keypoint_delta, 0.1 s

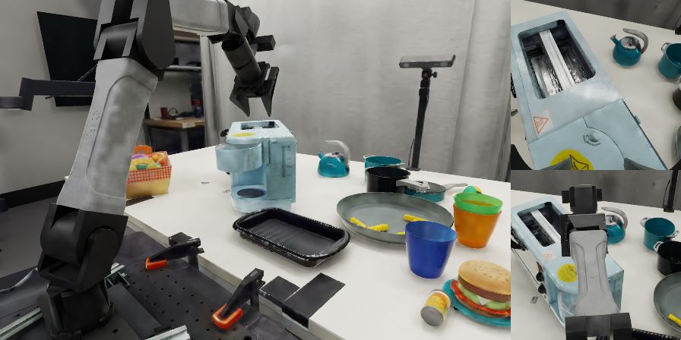R 4 62 803, 32 67 67, 90 0 -43, 59. Camera 327, -1 26 96, 100 4 0

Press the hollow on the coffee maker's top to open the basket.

R475446451486496510513496499
